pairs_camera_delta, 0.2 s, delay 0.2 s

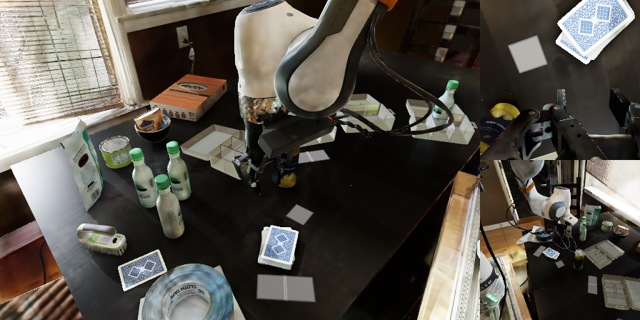R 56 52 638, 7 81 59, -84 36 -40, 49. Camera 546, -3 -80 -60

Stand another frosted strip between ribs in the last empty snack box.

position x=+23 y=+27 z=-40 rotation rx=+0.3 ry=-13.9 rz=-7.9 grip=+5
